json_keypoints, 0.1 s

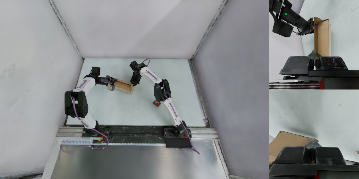R 403 37 50, 10 25 -96, -28 -92 -27, 0. L 382 165 159, 21 -87 -45, -63 23 -74, 1. Camera -179 2 985, 50 2 -87, 1 -100 -1
{"right": {"points": [390.9, 7.0, 165.2, 405.4, 46.6, 52.4, 399.7, 28.2, 47.0]}, "left": {"points": [356.1, 269.0, 213.5, 374.9, 167.5, 151.4, 388.3, 162.6, 167.2]}}

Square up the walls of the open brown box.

{"right": {"points": [401.8, 7.6, 184.5, 427.1, 54.7, 76.6, 421.8, 36.8, 69.5]}, "left": {"points": [353.8, 266.2, 210.5, 369.7, 165.6, 146.3, 383.1, 160.7, 160.4]}}
